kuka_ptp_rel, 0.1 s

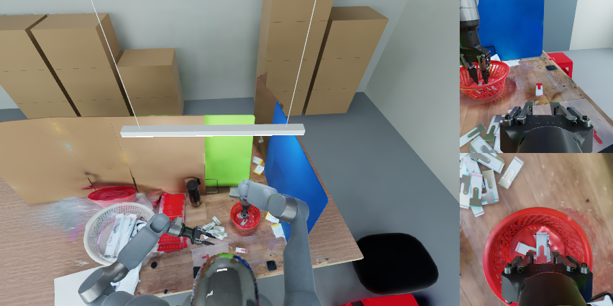R joints 38 89 -119 55 81 -33 -39, 591 -78 30, 2 -2 -100, 97 -23 2, 31. L joints 29 -39 18 -83 -31 -4 69, 410 93 90, -8 -88 -47, -100 9 0, 32. Camera -73 -11 1296, 68 3 -73, 4 -100 0

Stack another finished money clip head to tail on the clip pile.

R: PTP_REL {A1 -0.24, A2 0.01, A3 0.02, A4 -0.17, A5 0.05, A6 0.04, A7 0.09}
R: GRIP(31.4)
L: GRIP(33.8)
